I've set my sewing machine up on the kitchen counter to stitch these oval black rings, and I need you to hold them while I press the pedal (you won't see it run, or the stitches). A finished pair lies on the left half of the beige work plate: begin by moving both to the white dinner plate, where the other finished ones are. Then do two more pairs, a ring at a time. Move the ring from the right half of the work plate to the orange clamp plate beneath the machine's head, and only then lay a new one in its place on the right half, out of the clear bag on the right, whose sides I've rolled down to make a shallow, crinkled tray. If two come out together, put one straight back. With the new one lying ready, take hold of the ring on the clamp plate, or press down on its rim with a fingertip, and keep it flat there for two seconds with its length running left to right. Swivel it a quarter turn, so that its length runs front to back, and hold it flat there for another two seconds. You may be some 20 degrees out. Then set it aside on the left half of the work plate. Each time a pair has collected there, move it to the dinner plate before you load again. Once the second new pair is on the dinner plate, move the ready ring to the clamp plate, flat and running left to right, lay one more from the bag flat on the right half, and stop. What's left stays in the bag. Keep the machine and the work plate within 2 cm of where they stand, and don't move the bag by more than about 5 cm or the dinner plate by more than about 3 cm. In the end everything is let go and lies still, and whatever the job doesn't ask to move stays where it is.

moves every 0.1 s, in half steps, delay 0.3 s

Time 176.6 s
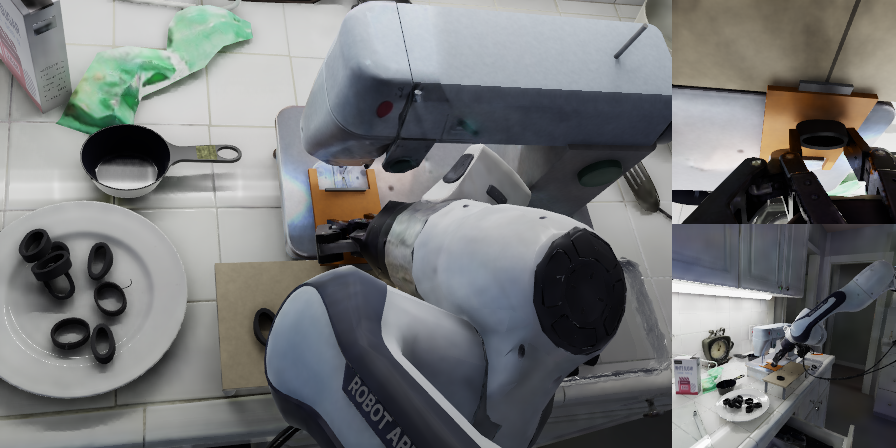C560 R544656329485585550404500472038e559546198

R500500500500502500511
hold
hold
hold
R503480490
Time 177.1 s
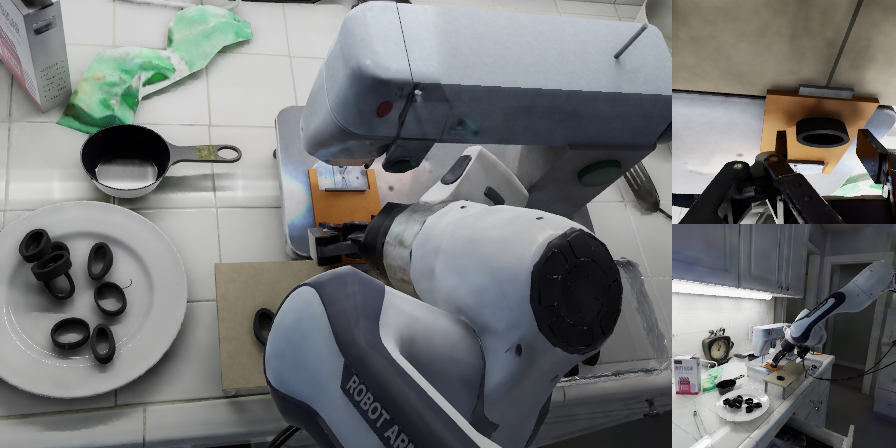C560 R544656329485585550404500472055e559547198

R506460479
R521456468497504500481
R536460455493506499481
R581472450481516498484
R621482449471522497495
R657486455463528495500
R674486463460532496500
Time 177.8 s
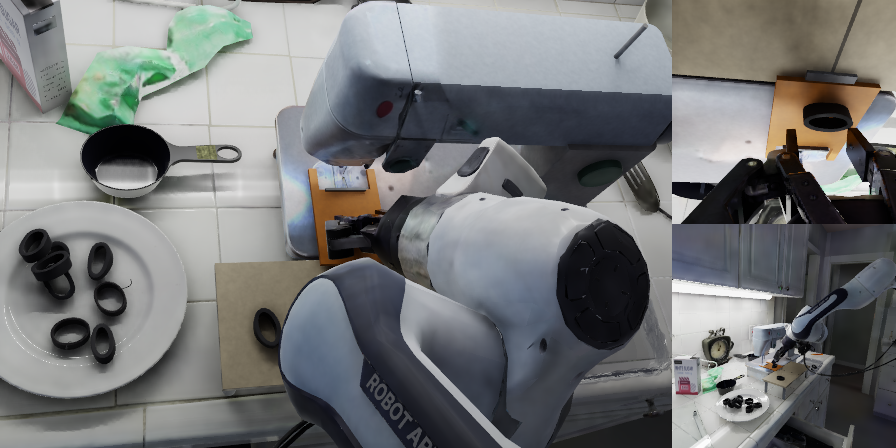C560 R547652329485586550404499473039e560545196

R681486474460534496500
R683488481458534495500
R679506488459534493500
R679522495458534492500
R646564500461532491500
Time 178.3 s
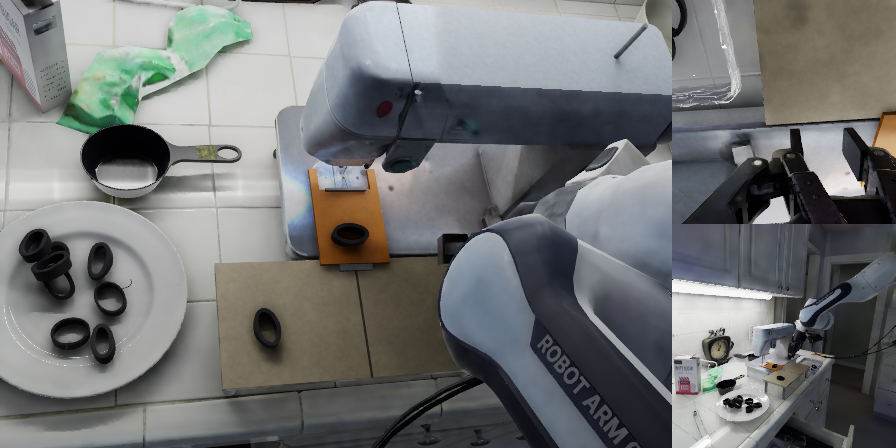C560 R576650321492595530401495489036e565544194

R617598505462530490500
R578602509470524489500
R550592512478518490500
R532564511485512490500
R527536509492508491500
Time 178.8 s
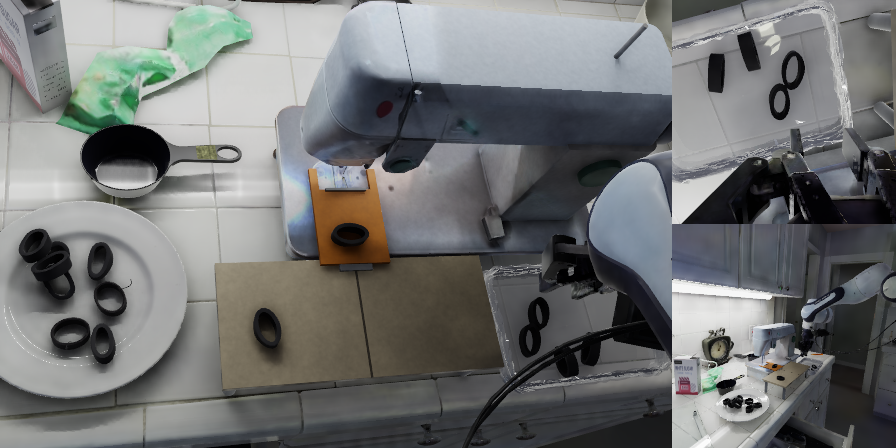C560 R603656318495600508401495509036e571552204

R525512504496506492500
R523500500496506492500
R521494496498506493500
R519496495497506495500
R518498494495506493500
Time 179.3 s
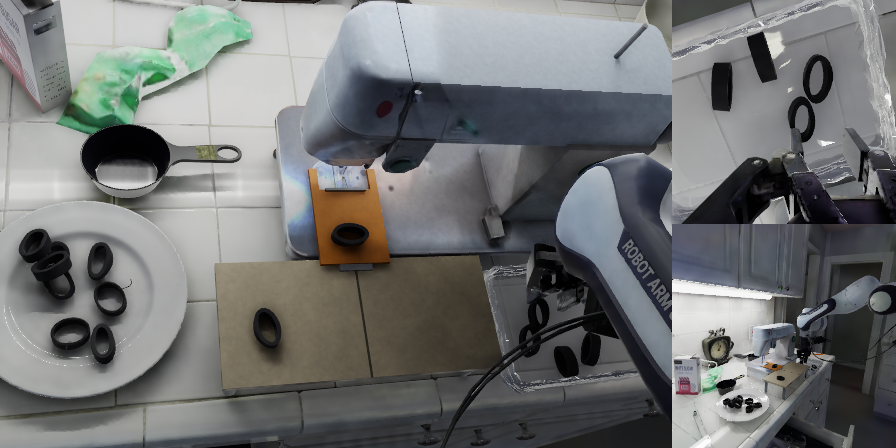C560 R606668319497600501401497513036e573561211

R518498494495506493500
R514500496497504495500
R510500498
R506502499
hold
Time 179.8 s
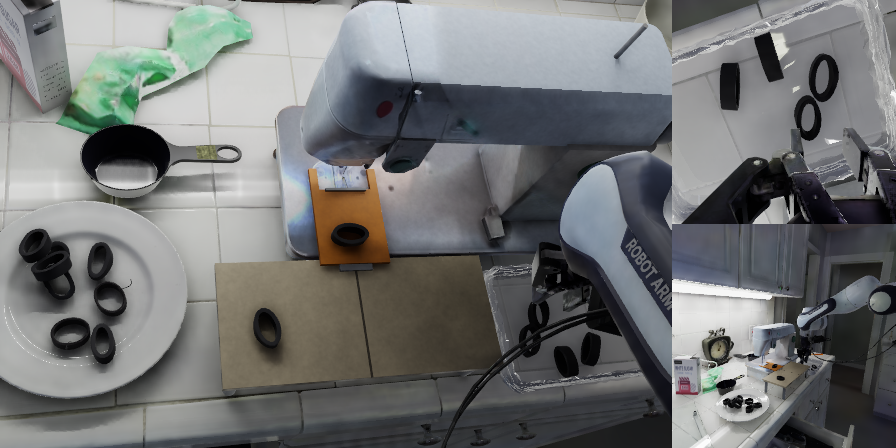C560 R608667319499600500401499514036e573562211

hold
hold
hold
hold
R500512497500496500500
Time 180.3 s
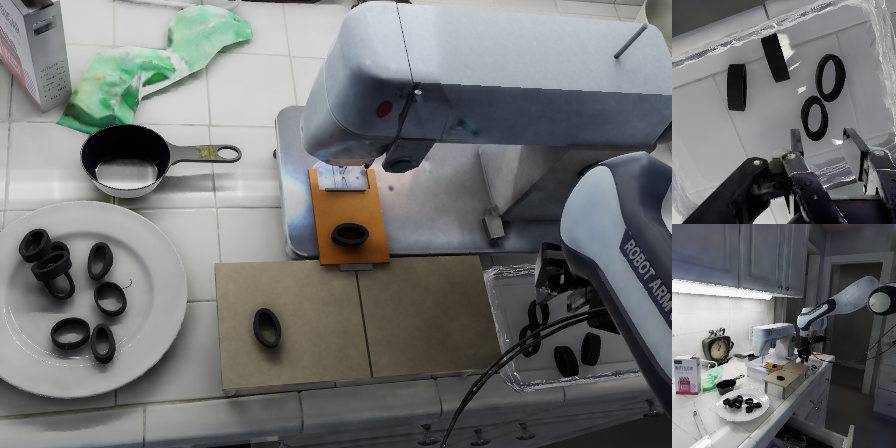C560 R609667319500600499401500515036e573562212

R498526496500492500500
R499532494500490500500
R498532496502488501500
R497534500504490501500
R497536503504490501500
R497534503504492501500
R497532503506492502500
R497524503506492502500
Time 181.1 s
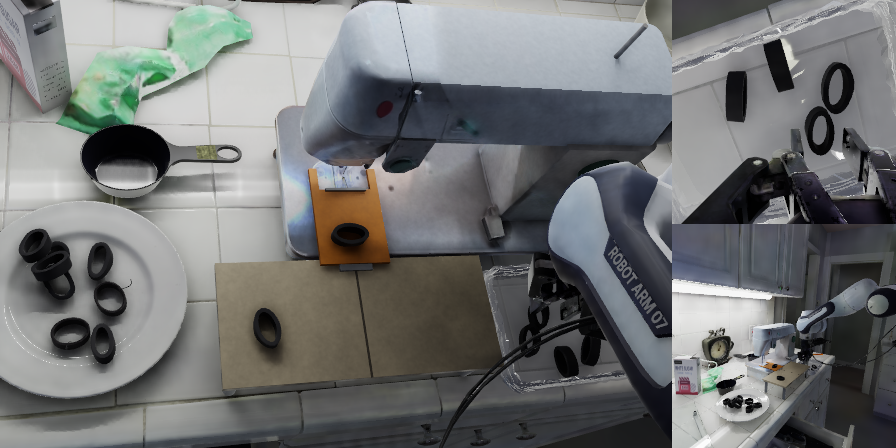C560 R609672318500600497401501514036e573564213

R496516505506494502500
R495508503506494502500
R495504503506494502500
R495504503506494502500
R495504503506494502500
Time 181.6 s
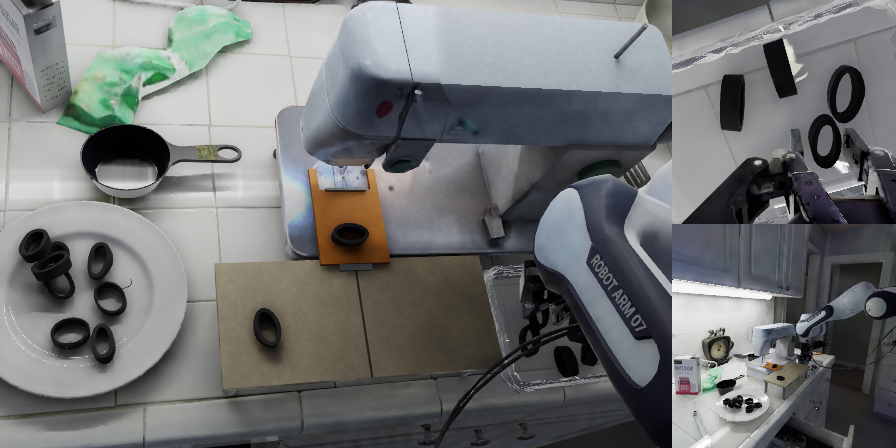C560 R609677318501600497401501513036e573566214

R495504503506494502500
R496504499505494504500
R497502497503496503464
R497500495502498504464
R497498495500500503467
R496498492500502503477
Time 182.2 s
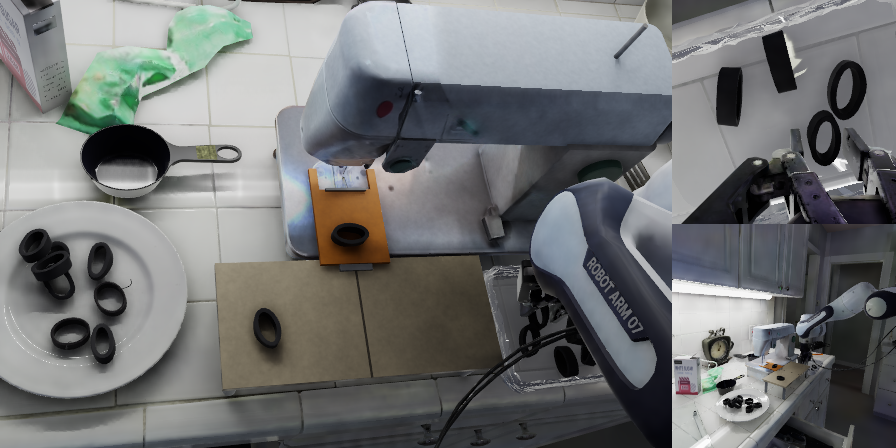C560 R609677319501600499401501510035e573566214

R497488495500502503479
R497476495499500502479
R497450497500500500479
R496426499
R495418496
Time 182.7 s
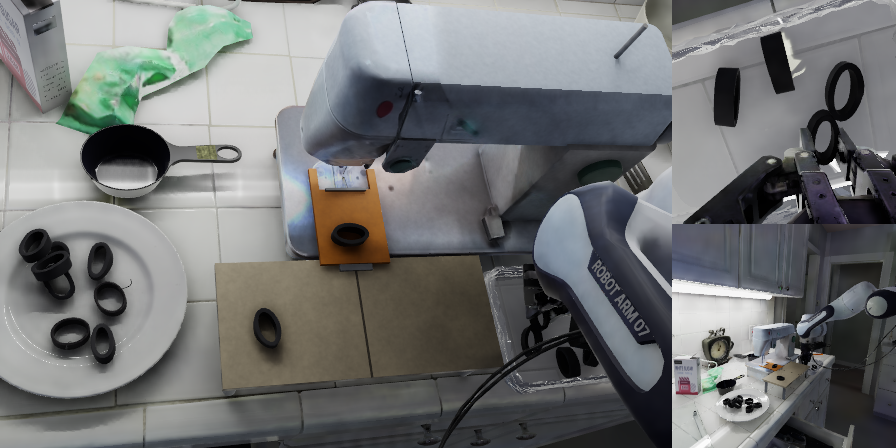C560 R609677318500600500400500510021e574565213

R496418492
R499442489
R502466488494500498490
R504486488494500498490
R506494489493500497490
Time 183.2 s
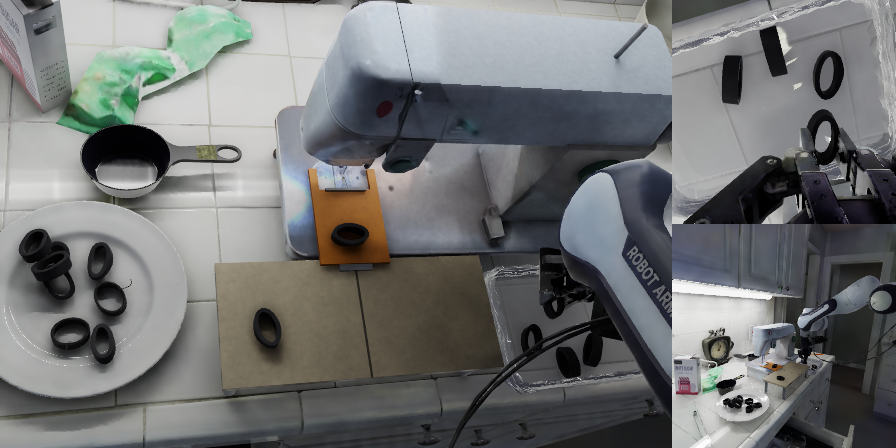C560 R608666320499600502401499510021e574561211

R506496492493500497490
R505494494495500496490
R507492498495500496490
R506492502
R503492503
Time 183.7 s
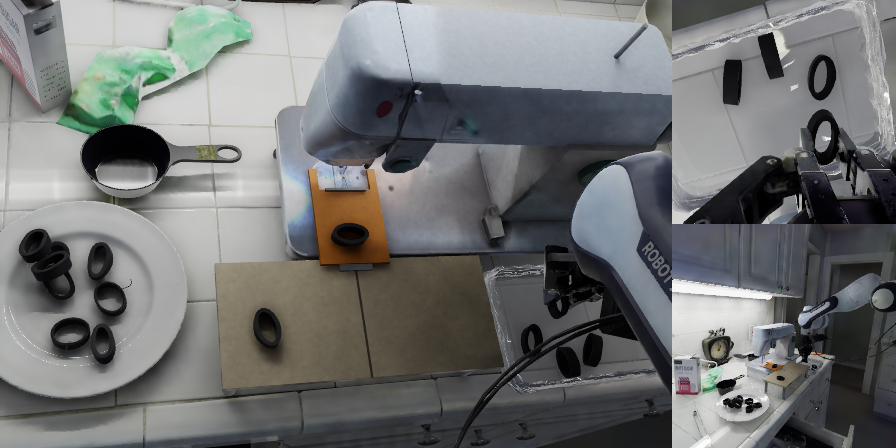C560 R608664318498600501401498510021e574559210

R501494506
R501500506
R499504504
R502506504
R503506503
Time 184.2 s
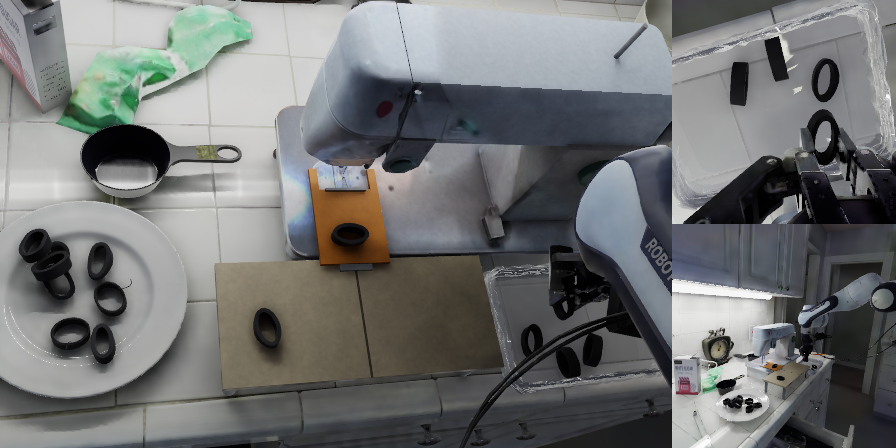C560 R609663318499600499400499509021e573559210

R503506503
R502504504
R500504503
hold
hold
hold
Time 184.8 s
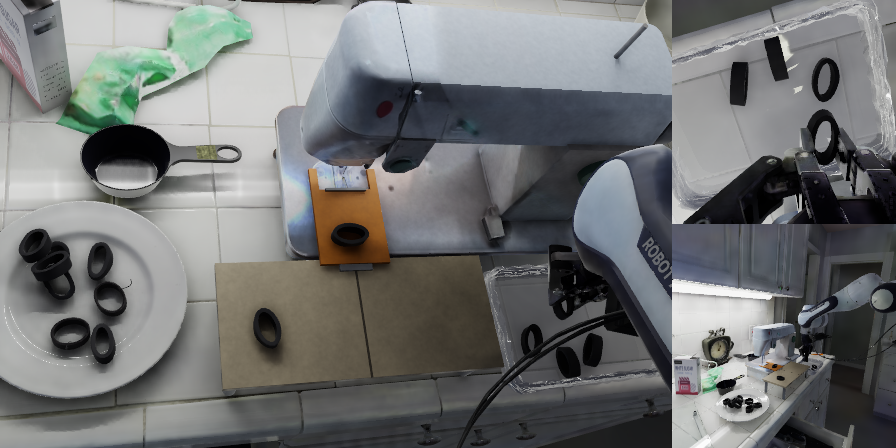C560 R609663318499600499400500510021e573560210

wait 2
R496482499
R488464498
R462434490500496500490
R437408483
R394416469500494500490
R363436456500494500490
R340468443499494502490
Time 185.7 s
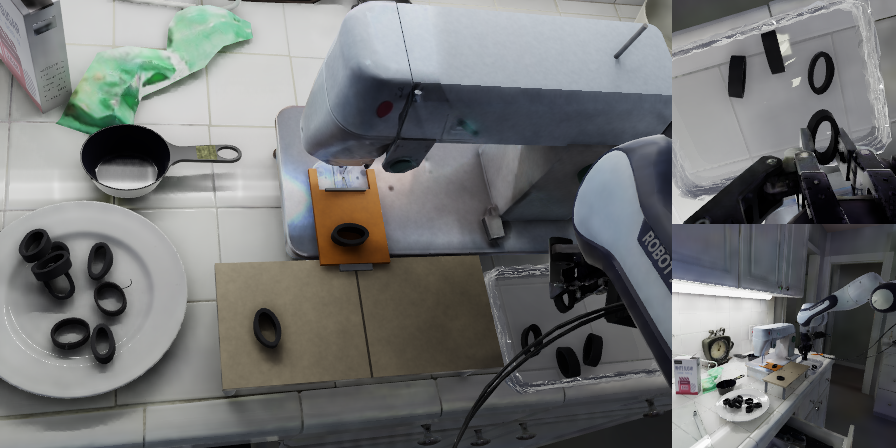C560 R608661319500600500400500510021e573560210

R332492434497494503490
R351508436500494503490
R372516443502494504490
R415524452503496503490
R449530461
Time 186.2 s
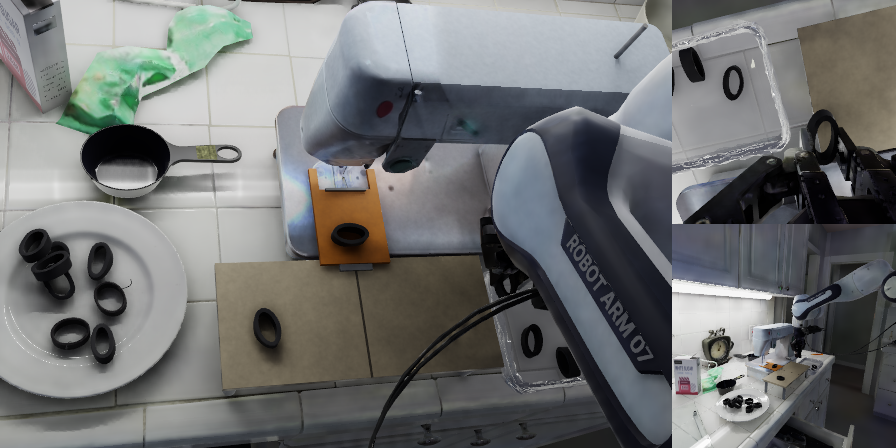C560 R581650316501600498400501506021e564551203

R480526471
R493522477
R497514482
R494508485
R493502487
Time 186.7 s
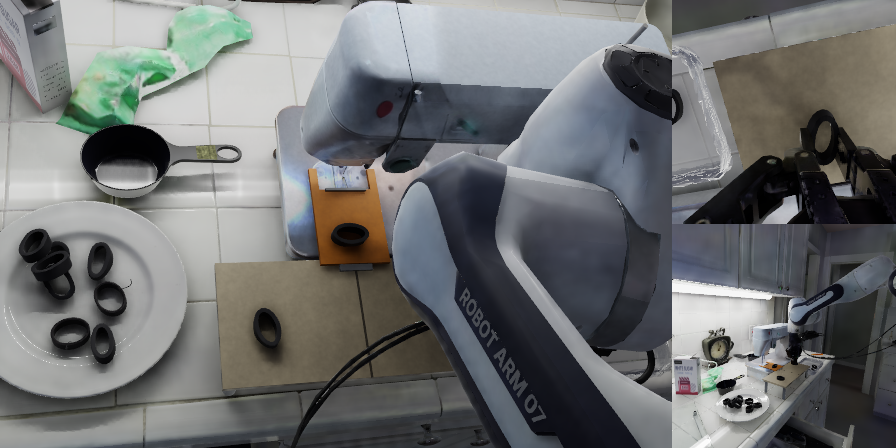C560 R567656311501600498400501504021e559548200

R494500488
R494500488
R494500488
R494504488
R493506487
R494504488
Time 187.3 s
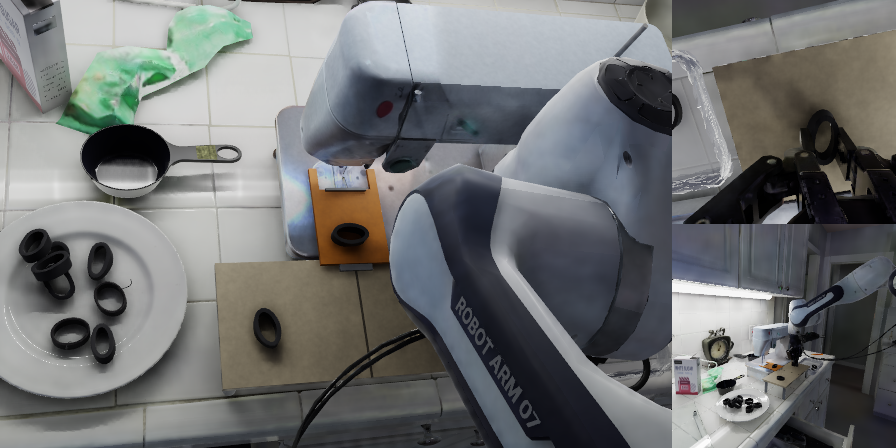C560 R568657311501600498400501504021e559548200

R496504492
R498502493500498503514
R498500493500498503513
R498500496500498503513
R498500496500498503506
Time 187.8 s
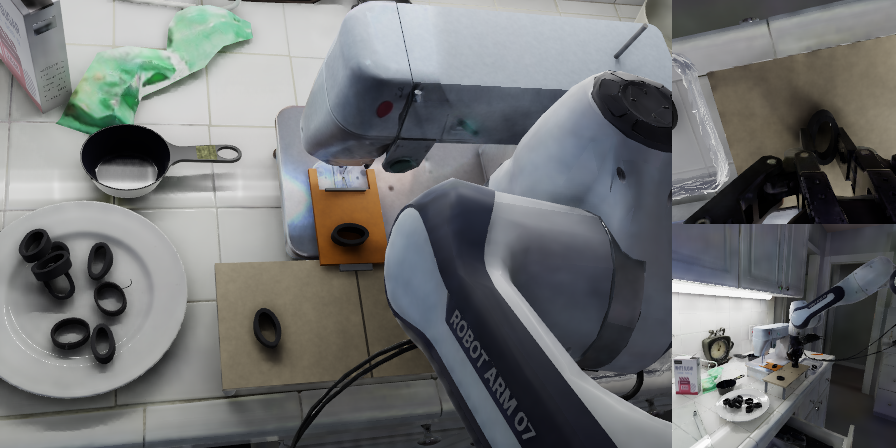C560 R567659310501600499400501504021e560548199

R498500496
R498498496
R498498496
R498498496
hold
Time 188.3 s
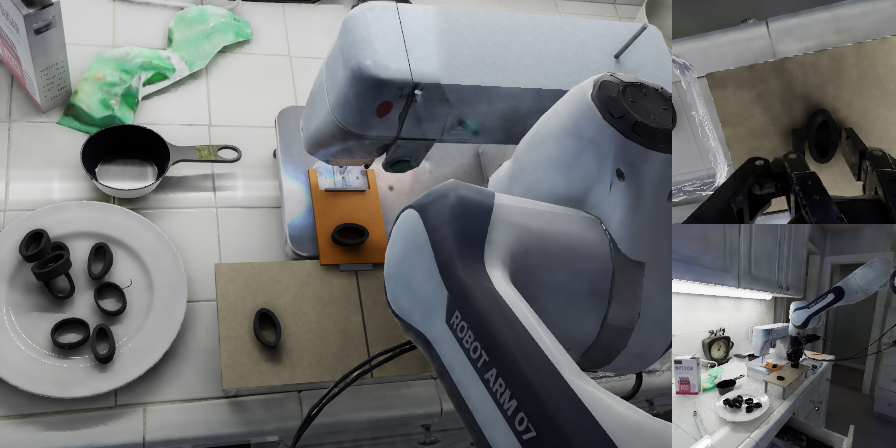C560 R567659310501600499400501504034e560548199

hold
hold
hold
hold
hold
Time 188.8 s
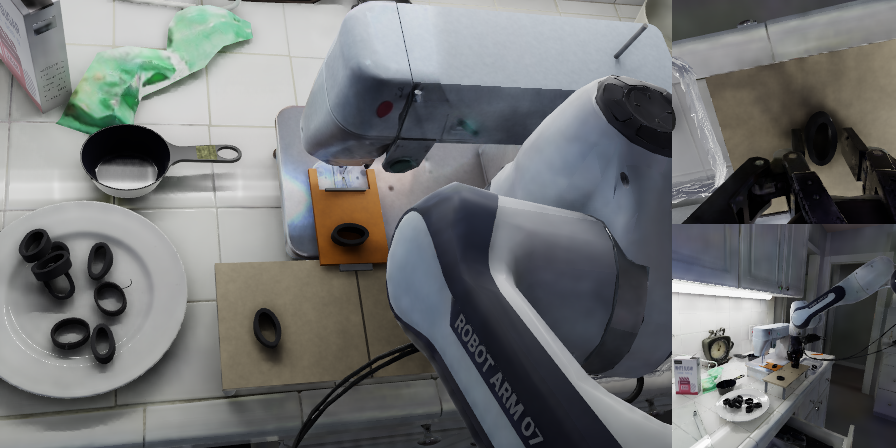C560 R567659309500600499400500503034e560547199

hold
R502480501
R502460501
R491452508509492502517
R482450513515482504517
R457460527529464508514
R436474538541450513500
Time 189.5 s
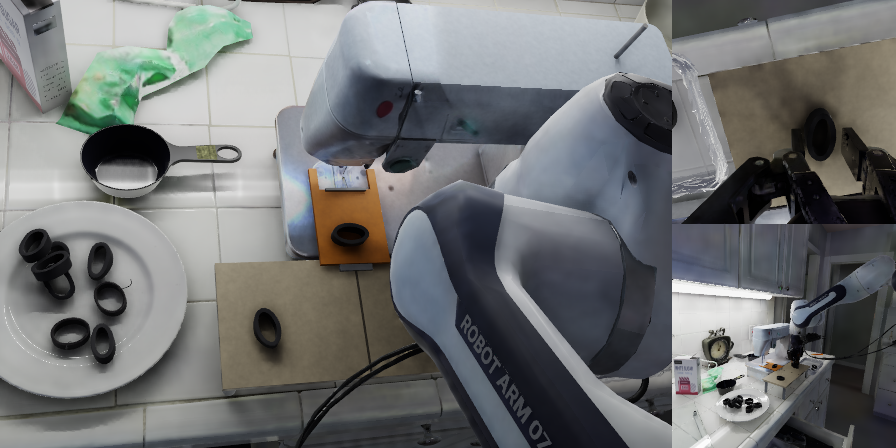C560 R567657309500600500400500503034e560547198

R421486544547440518500
R418494544552436519500
R424498547552436519500
R430500549551438516500
R448506545540452511500
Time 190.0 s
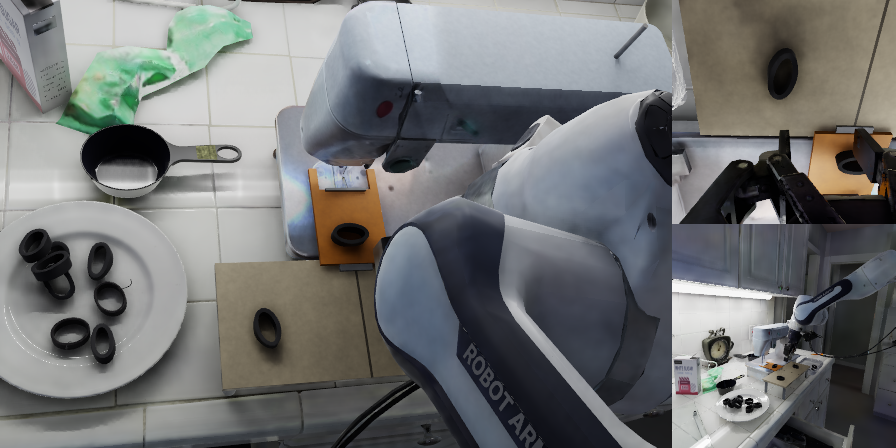C560 R558650317492598519402496479051e561543193

R463512542528466507500
R480518538516482503500
R488524534509490502500
R490520531503496503500
R493514528
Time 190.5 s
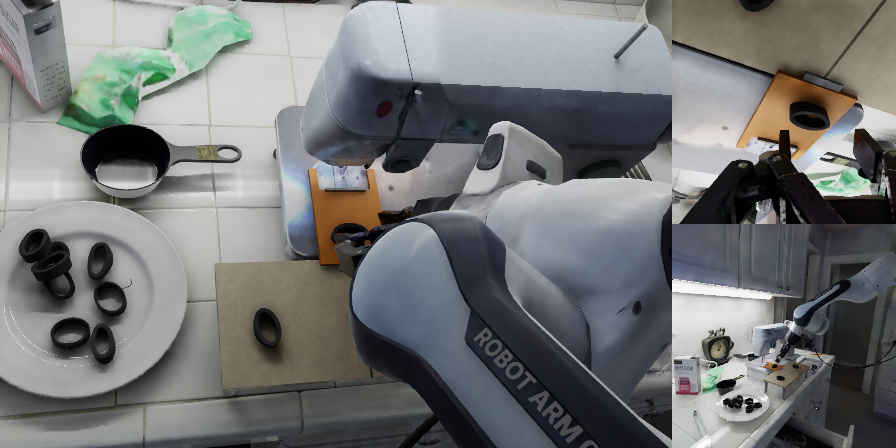C560 R545649325471587541417499444051e565543193

R493510528
R494508526
R496508525
R496508525
R495508522
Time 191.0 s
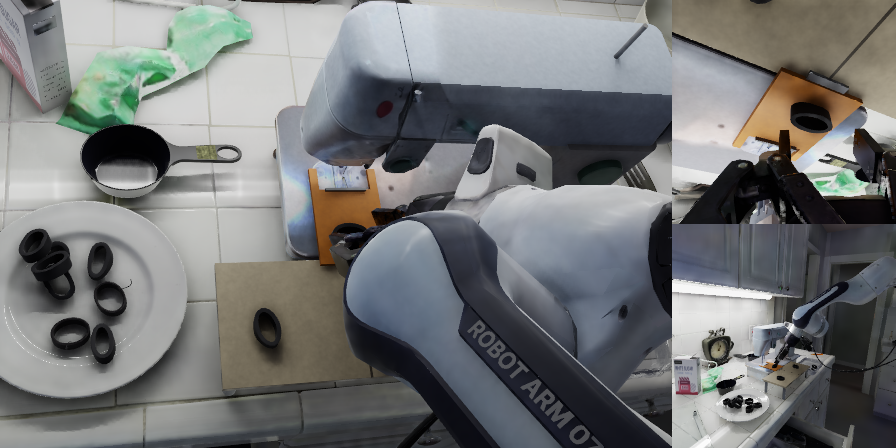C560 R544651326470586542419501441051e566544195

R496508515
R497504507
hold
R498496496
R498496493
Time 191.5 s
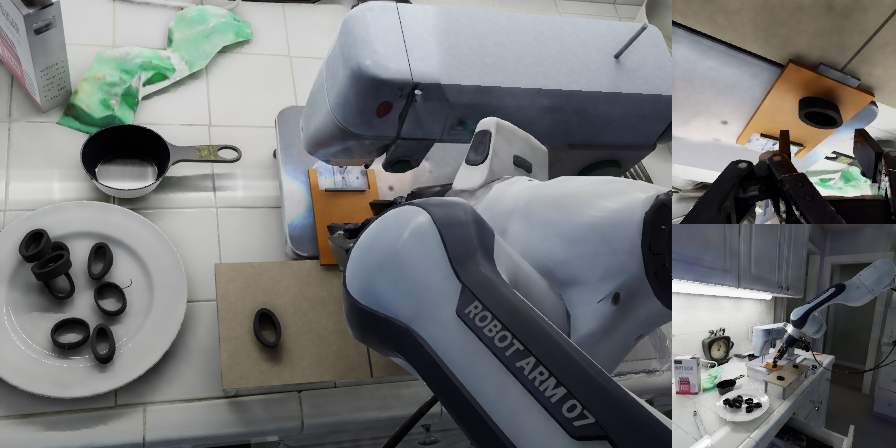C560 R544652329469585543419500441051e566546197

R498496493
R499498492
R501496493
R499496494
R501496496
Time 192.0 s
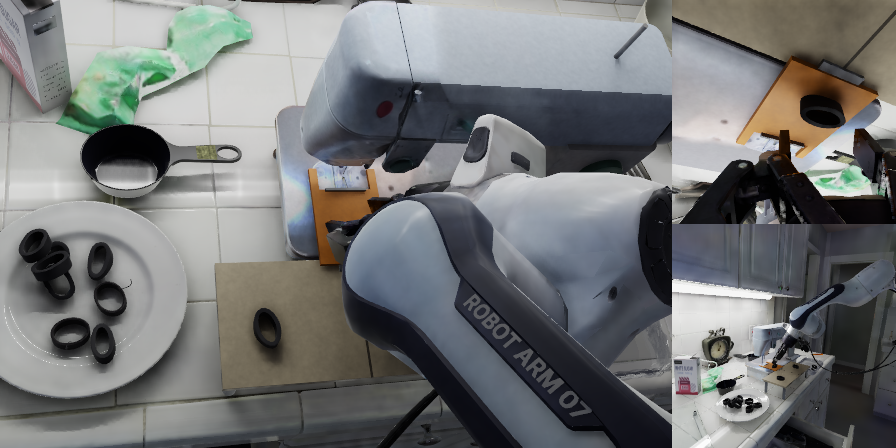C560 R543652330469585543419500441051e566546198

R501496496
R501496496
R501498496
R502500494
R502502494
R502502494
R502502494
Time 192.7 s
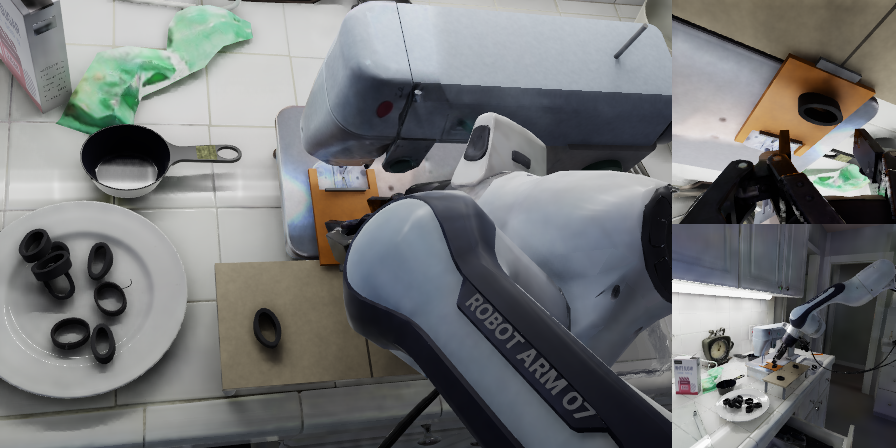C560 R543651330468585542419499441051e566546198

R503502497
R503502497
hold
hold
hold
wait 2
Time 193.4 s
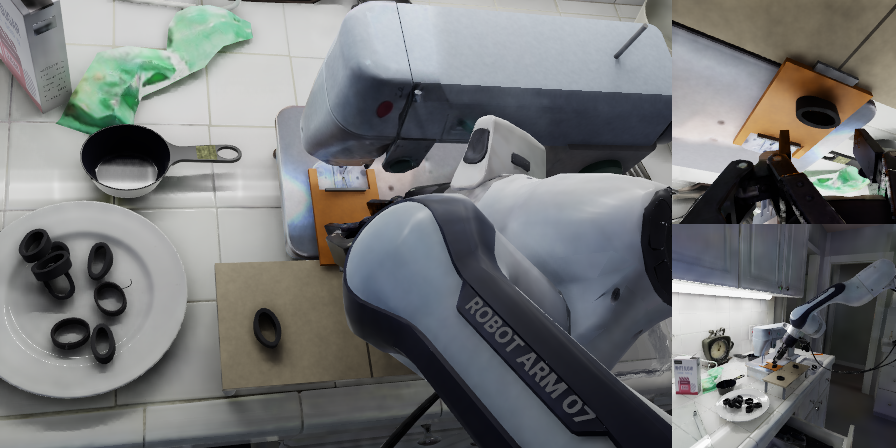C560 R543652329468585542419499441051e566546197

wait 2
R500510500500498500500
R500520500502496501500
R499526502
R497530503
R497526507
R496522512
R494516513
R496512515
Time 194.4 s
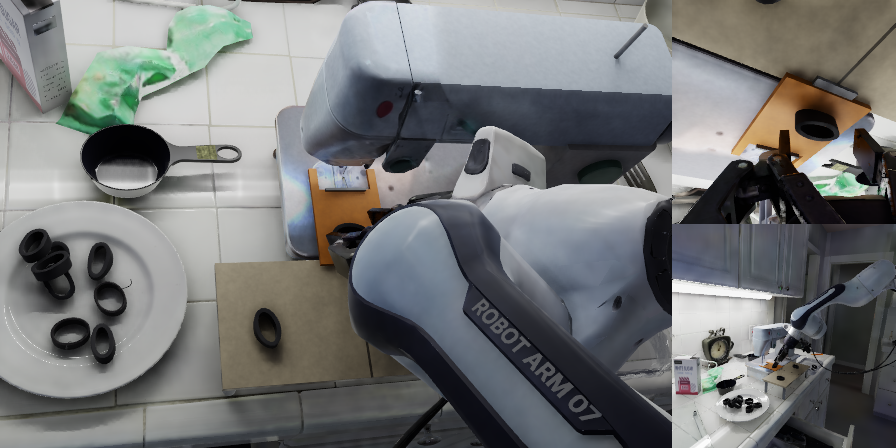C560 R544654327468585541420499440051e566546197

R496510515
R496510515
R497510513
R498508512
R498502512
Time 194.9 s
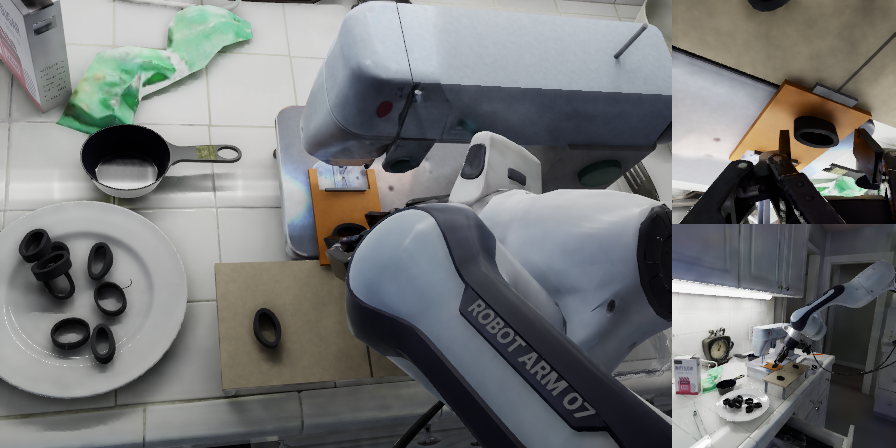C560 R544655327467585541421499439051e566546198

R498498509
R498496509500500500460
R499498504500500500460
R499500502500500500460
R498502499498500499463
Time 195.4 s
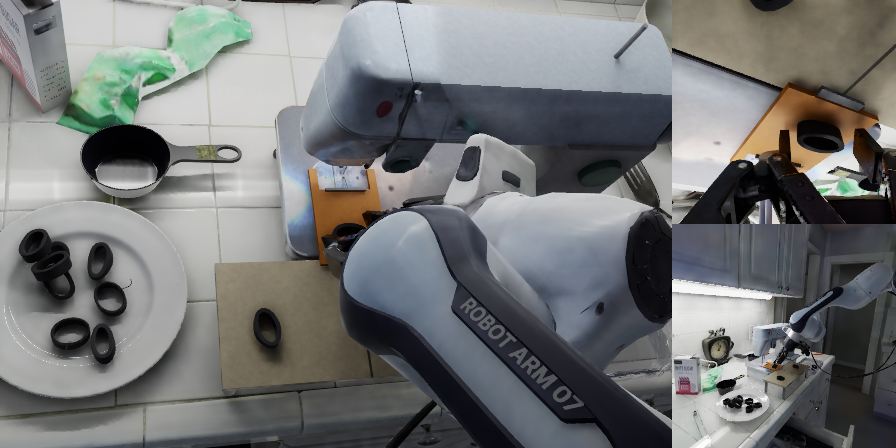C560 R544657328468585542420499439051e567547199

R498502499498500499469
R500502497498500499469
R500502497498500499469
hold
hold
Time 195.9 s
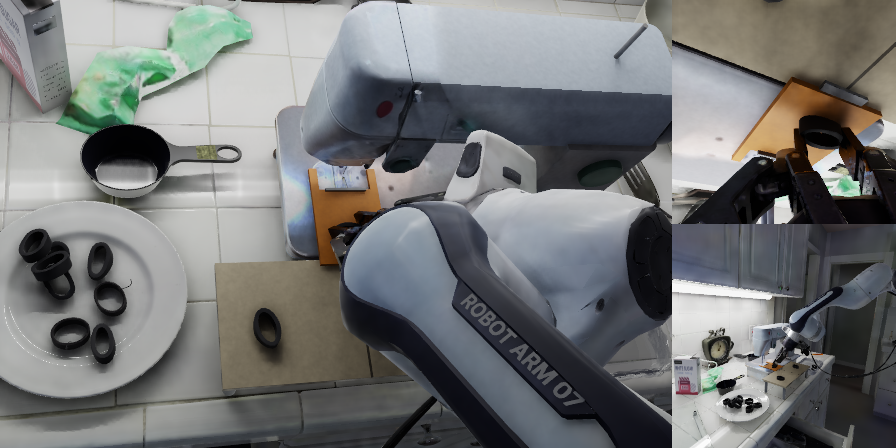C560 R543656329467585542420500439031e567548200

hold
hold
hold
hold
hold
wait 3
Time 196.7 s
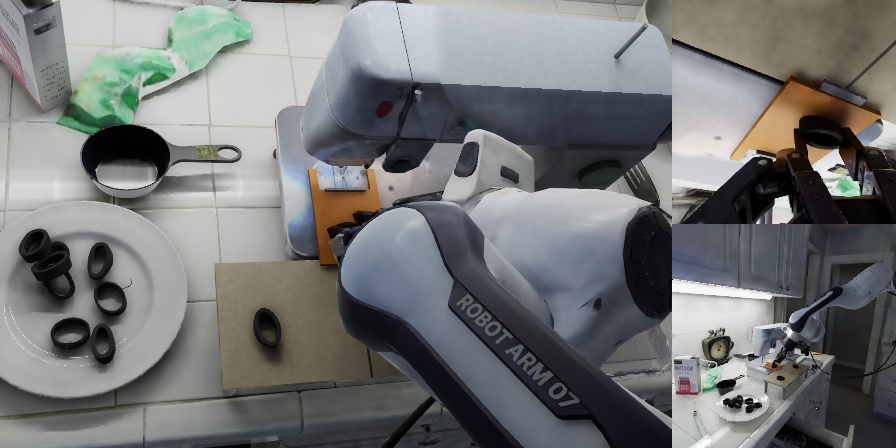C560 R543656329468585542421500439031e566548200

hold
hold
R501502498
hold
hold
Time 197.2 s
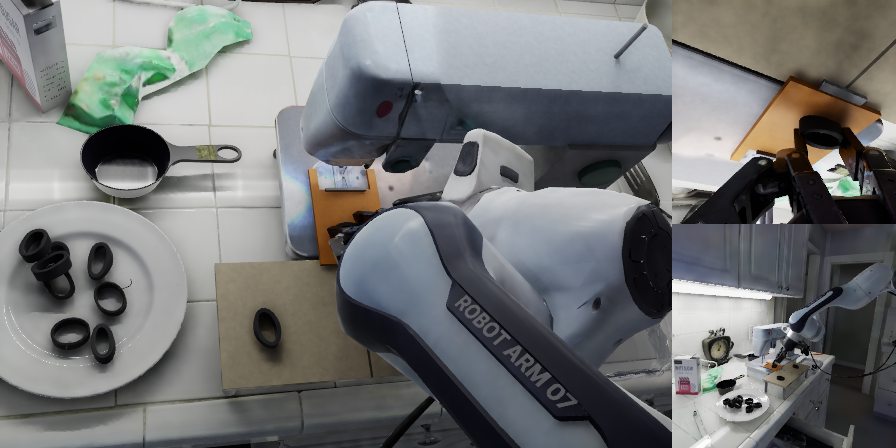C560 R543656329468585542420500440031e566548200

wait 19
R500484500
R500466500
R500466500
R499468502
R495468503
R491468505
R491468505
R491468505
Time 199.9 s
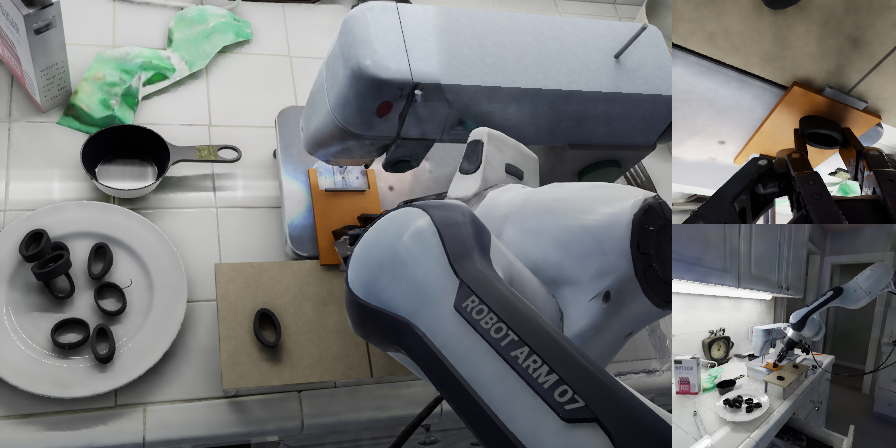C560 R545656328468586540421499439031e566547199

R491470505
R493478502
R496488502
hold
R501504498
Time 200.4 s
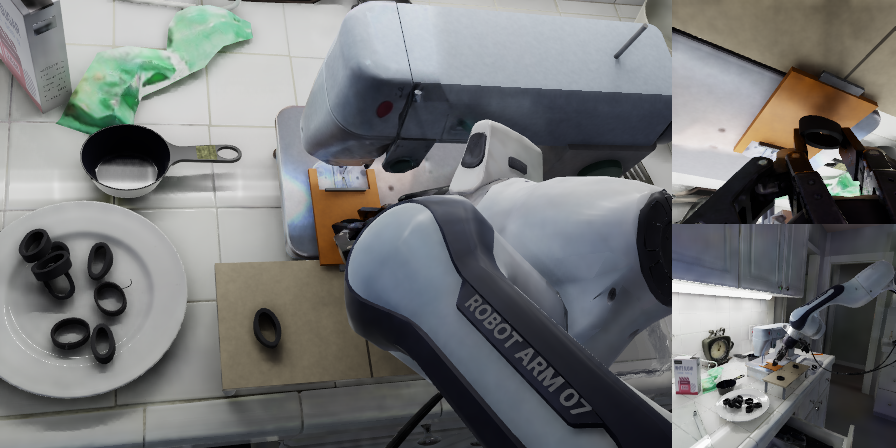C560 R544653329468585541420500439031e566547198

R501506498
R501506498
R501504498
R501504498
hold
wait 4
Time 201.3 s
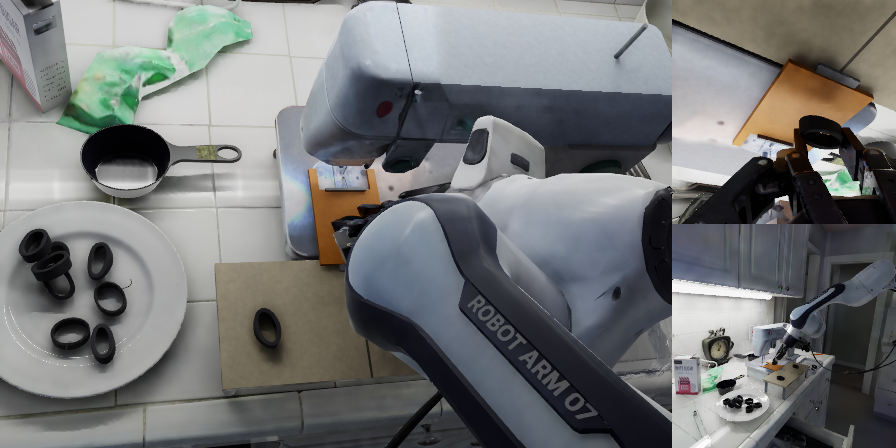C560 R543652329468585541420500440031e566546198

R500502503502506501490
R500506503502512501490
R500506503502526501490
R500504503503536500490
R496502502501546498490
R496500499503552497490
R497498497503554497490
R498496496503556497490
R501494496503556497490
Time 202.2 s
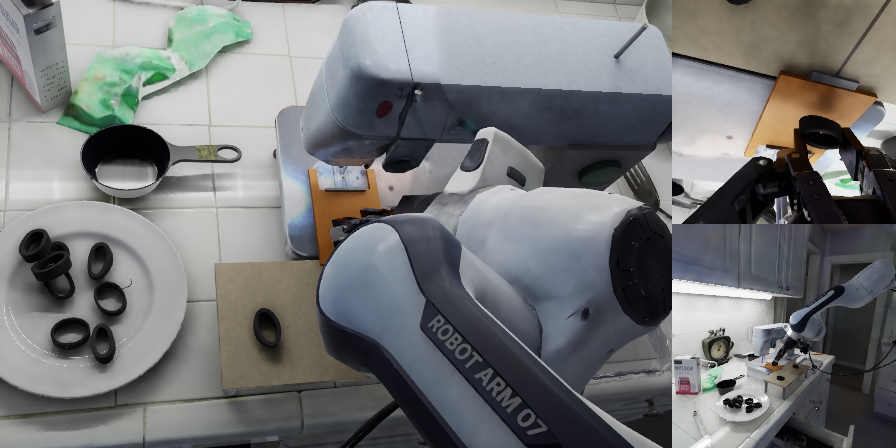C560 R544654329475585546410498456031e562546197

R503492497503556497490
R501490498504554498490
R502492501505554497490
R502494504504554495490
R501494506504556495490
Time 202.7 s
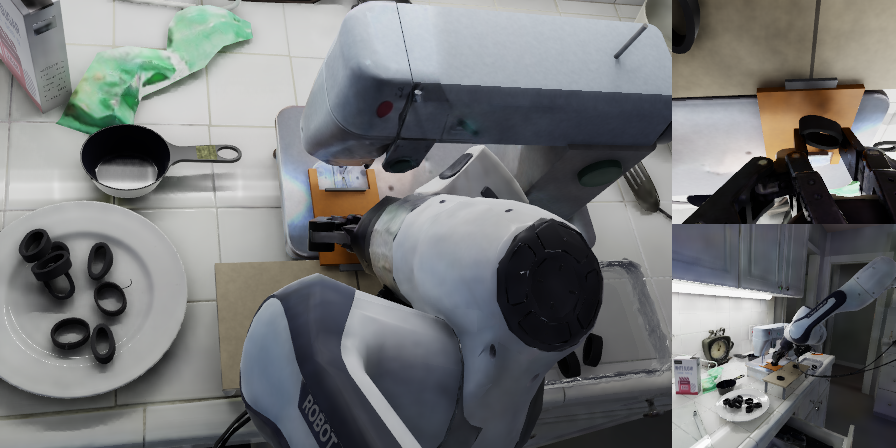C560 R544653328494586551400498490031e550546195

R498496506501556496490
R498494509502554494490
R497494513502554494490
R499496517502554494490
R498496519501554493490
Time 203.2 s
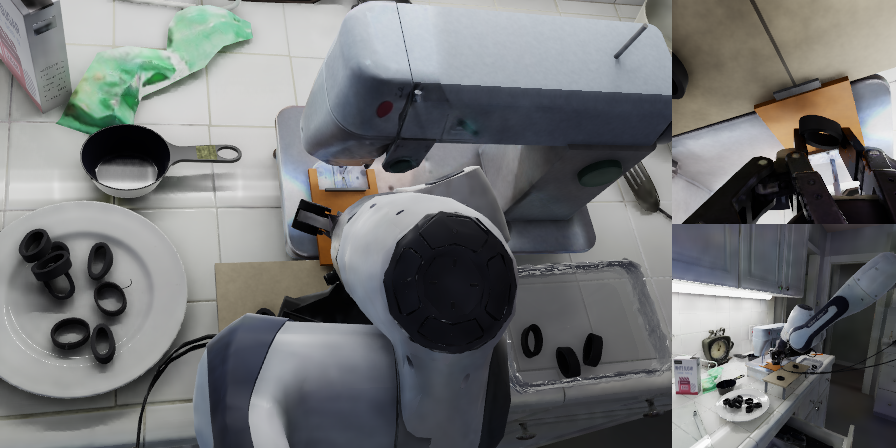C560 R544652326512586550404498527031e536548191

R498498519502554491490
R498498519502552491490
R496500517502550491490
R496502517502538491490
R495502519502530491490
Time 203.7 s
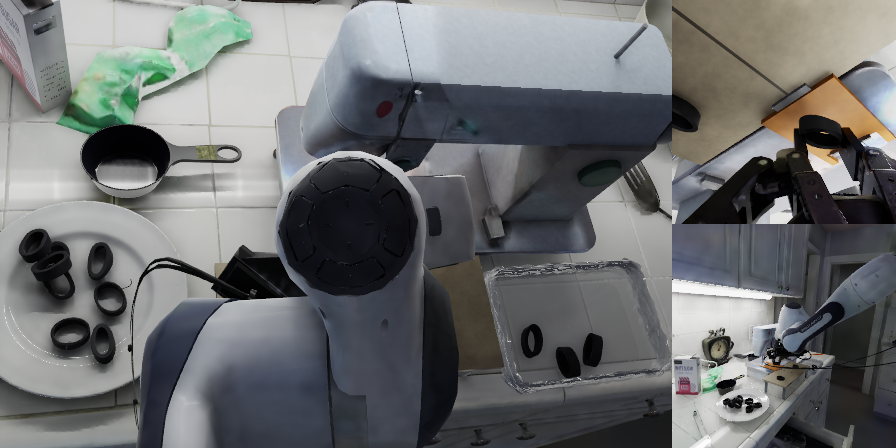C560 R545651325528587542419498559031e524554189

R495510516501518493490
R493514515501508493490
R492516514
R491514511
R491510511
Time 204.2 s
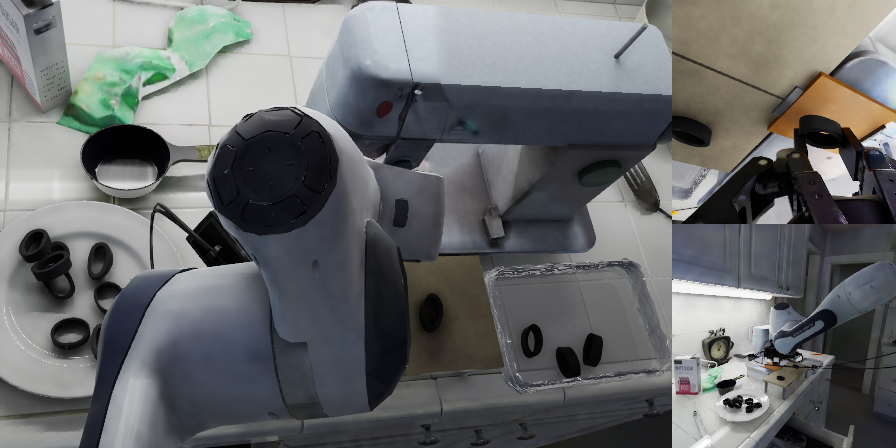C560 R545652326538586535434499575031e518561190

R490508512
R488504511
R487504513
R487504513
R487504513
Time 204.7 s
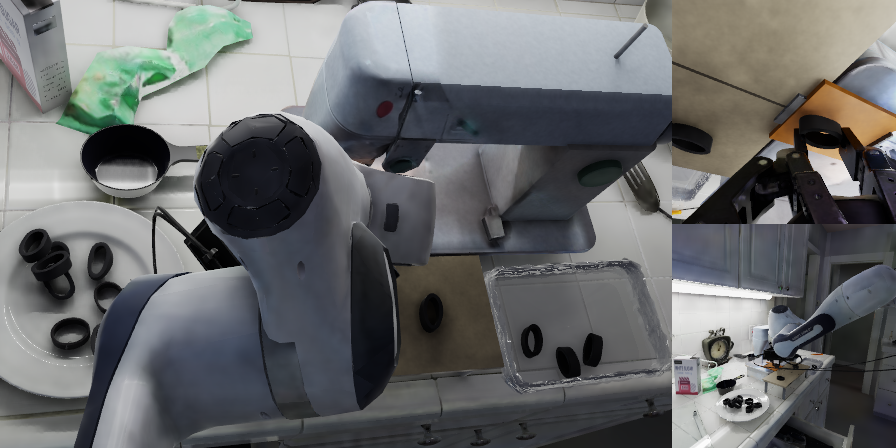C560 R546654326540585534435500576031e517563191

R487506513
R487508513
R488512511
R492514509
R495514506
R495512506
R493510505
R492508507
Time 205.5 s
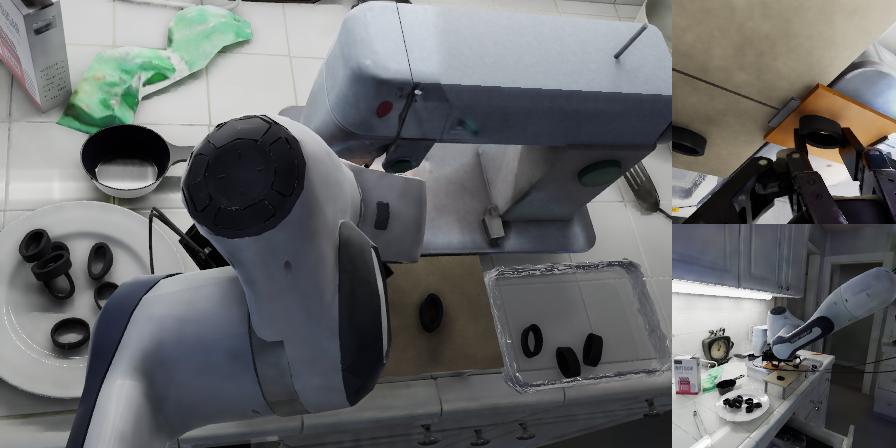C560 R545655327541584534435501576031e516564191

R492506507
R492506507
R492506507
R493504505
R495504503
R496504502
R496504499
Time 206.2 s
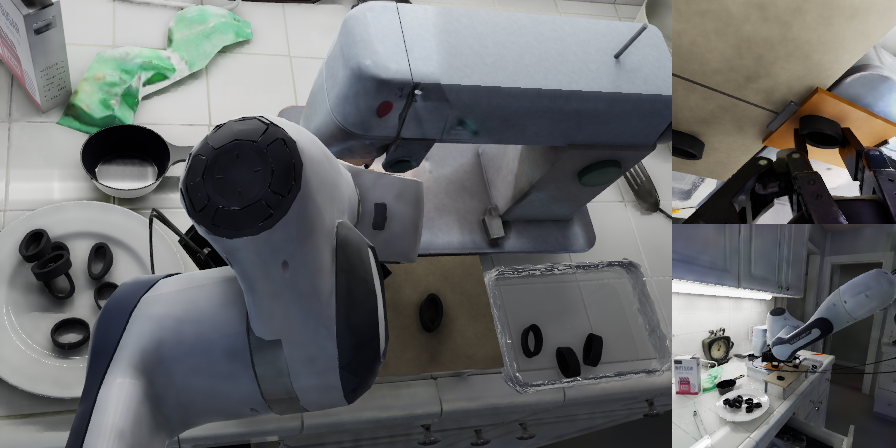C560 R545656327541584534435501576031e516565192

R497504497
R497504497
R497504497
R497504497
R497504497
R497504497
R497504497
R497504497
R498502499
R500502500
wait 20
R493482492
R484462485
R482458465499492502490
R486456445499486502490
R490462407500470500490
R493468378498458499490
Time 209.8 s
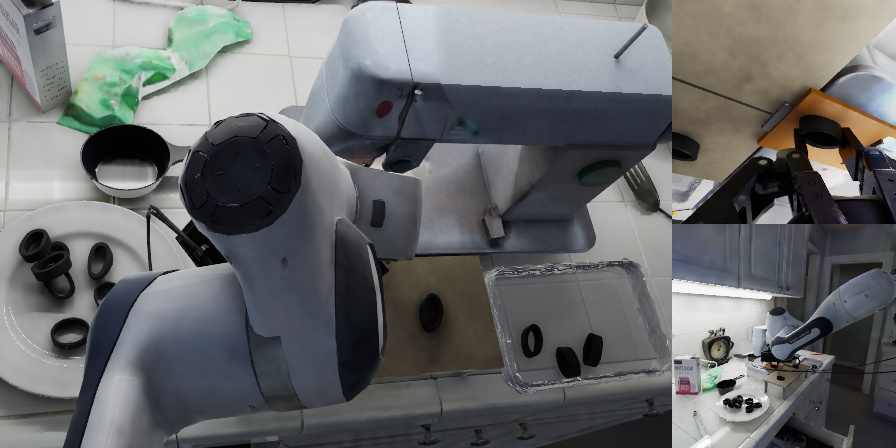C560 R543656328540585535434500575031e516564191

R500486379497460497490
R501506390494466501490
R512512425494478501490
R522510454496488499490
R523500475498492499490
